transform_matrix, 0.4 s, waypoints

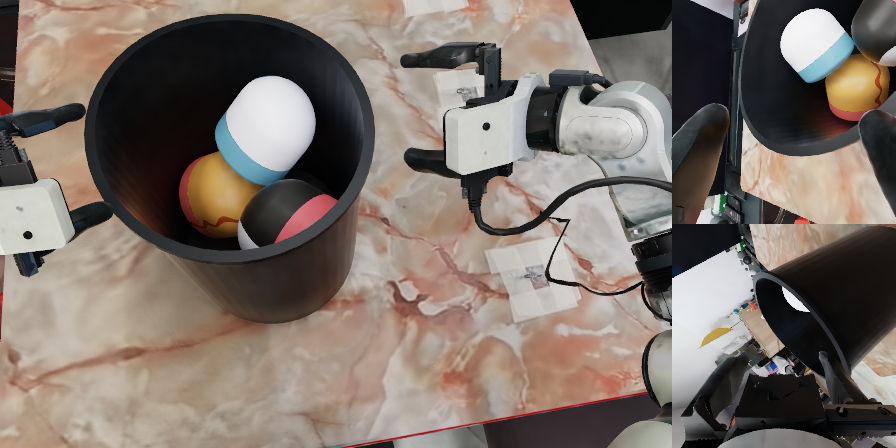R 373 -171 583, 59 68 -43, -63 6 -77, 73. L 389 115 582, 54 -68 -49, -64 5 -77, 73. Camera 64 -22 1044, 42 -11 -90, -24 -97 0
right matrix: 0.505 -0.633 0.587 0.373 -0.726 0.055 0.685 -0.171 -0.466 -0.773 -0.432 0.583; gripper: 0.073
left matrix: -0.549 -0.638 0.539 0.389 -0.729 0.050 -0.683 0.115 0.409 -0.768 -0.492 0.582; gripper: 0.073

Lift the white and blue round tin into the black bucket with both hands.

done
